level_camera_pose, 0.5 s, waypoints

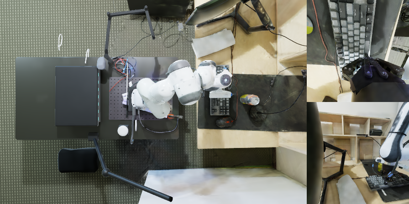R 418 1905 133, 1 100 1, -100 1 0, 0. Camera 1945, 0 100 0, 100 0 0
R605976283501600501400501500000

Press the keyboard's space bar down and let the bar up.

R599962273501600500400501501053
